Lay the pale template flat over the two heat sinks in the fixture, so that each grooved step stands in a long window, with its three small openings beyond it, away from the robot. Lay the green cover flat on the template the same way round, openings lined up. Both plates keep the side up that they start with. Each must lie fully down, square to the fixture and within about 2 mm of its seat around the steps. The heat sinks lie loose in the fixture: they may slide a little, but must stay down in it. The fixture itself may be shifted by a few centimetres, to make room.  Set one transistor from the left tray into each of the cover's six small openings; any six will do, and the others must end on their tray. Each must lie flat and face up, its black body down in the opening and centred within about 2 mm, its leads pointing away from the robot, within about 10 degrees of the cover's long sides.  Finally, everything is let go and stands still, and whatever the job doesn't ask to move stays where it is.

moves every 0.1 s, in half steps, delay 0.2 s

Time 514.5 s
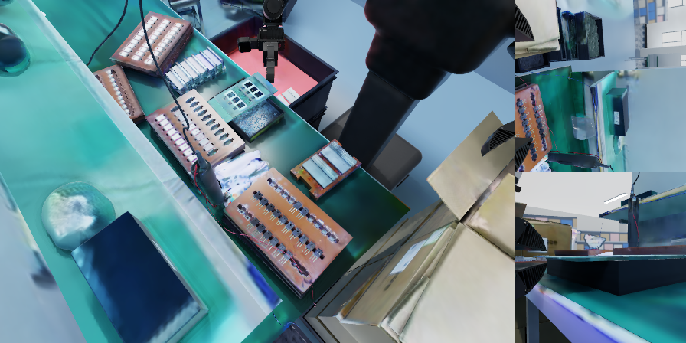C563 R513678431498500400500600500012e555614529 L596599295412526460458501591095e712624346

R496500495499500502487
R499500497500500500487
R498500499500500500492
hold
hold
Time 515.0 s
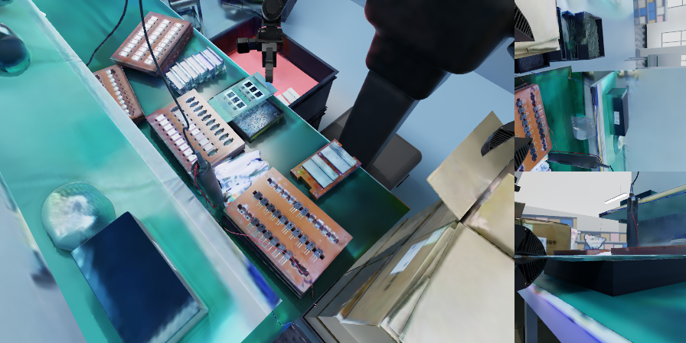C563 R512679430498500400500600500001e554615528 L596599295412526460458501591095e712624346

hold
R500494500
R500490500
R501480498
R501472498
R503468499
R502480501
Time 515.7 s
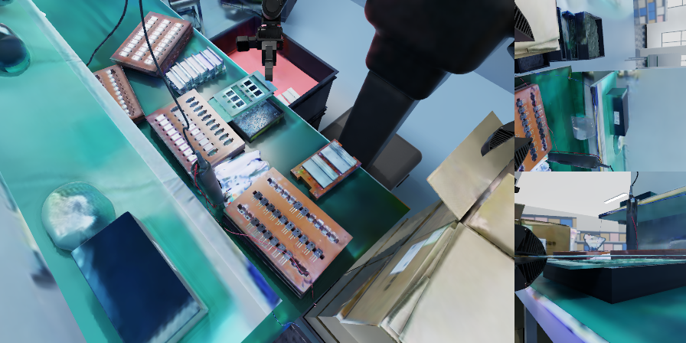C563 R512675430497500400500600500001e554613529 L596599295412526460458501591095e712624346

R500492500
hold
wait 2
R513502489e506502501
R545508464503498499499e518510501
R585510432504494500499e531520502
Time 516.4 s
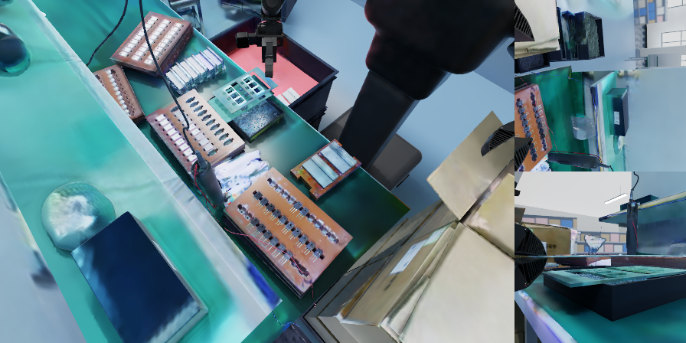C563 R512673429498501400500600501001e556612530 L596599295412526460458501591095e712624346

R617496402503492499499e542528499
R628472383e550532497
R625442379496500500499e554534495
R608416385493502500499e552532494
R584402401491504499499e547528491
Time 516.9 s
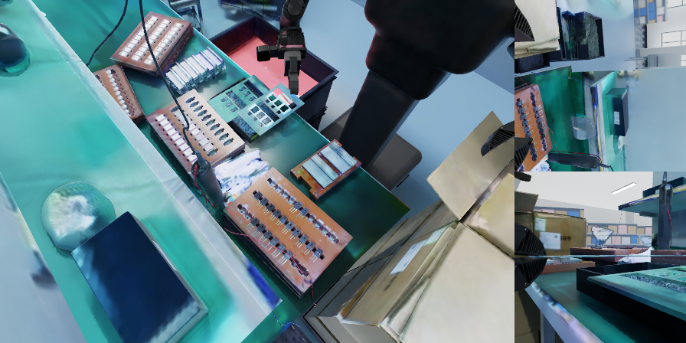C563 R539671406501505400499600505001e565618530 L596599295412526460458501591095e712624346

R557408427491506499499e537522492
R533436457492506498499e525514494
R513470482e511506497
R502492497
hold
